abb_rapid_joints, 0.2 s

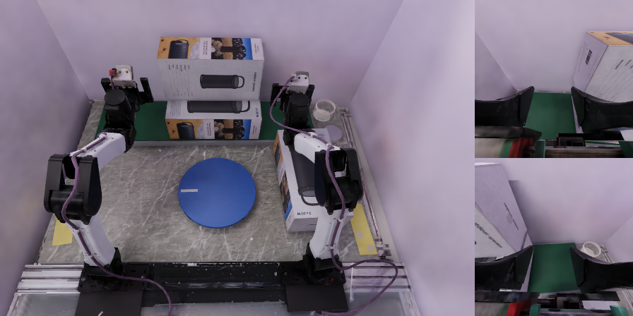R joints 8 110 72 37 13 -2, 580 -264 232, 100 -8 0, -8 -100 3, 85. L joints -6 106 72 39 -8 1, 573 276 269, 100 5 8, 5 -100 -1, 85. Camera -184 -18 956, 55 -6 -83, -4 -100 5
T_ROB_R: MoveAbsJ [7.8,110.4,72.4,37.4,12.5,-1.6], vmax, fine, tool0;
T_ROB_R: g_MoveTo 85.2;
T_ROB_L: MoveAbsJ [-5.5,106.5,71.5,39.0,-8.5,1.4], vmax, fine, tool0;
T_ROB_L: g_MoveTo 85.1;

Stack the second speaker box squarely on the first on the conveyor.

T_ROB_R: MoveAbsJ [6.1,114.6,91.1,22.6,4.5,-1.0], vmax, fine, tool0;
T_ROB_R: g_MoveTo 84.9;
T_ROB_L: MoveAbsJ [-3.0,113.5,90.4,22.7,-2.7,0.7], vmax, fine, tool0;
T_ROB_L: g_MoveTo 85.2;
